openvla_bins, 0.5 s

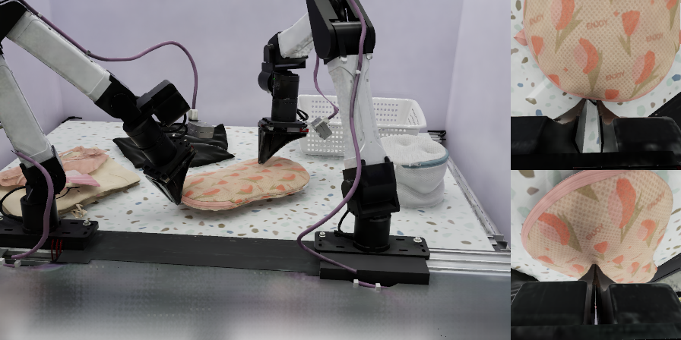R 22 -22 1340, -7 97 24, 24 25 -94, 0. L -164 53 1220, 41 61 68, 68 29 -67, 14. Camera 547, 1 -93 -37

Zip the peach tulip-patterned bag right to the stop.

128 128 128 128 128 128 0 119 121 144 126 153 137 32
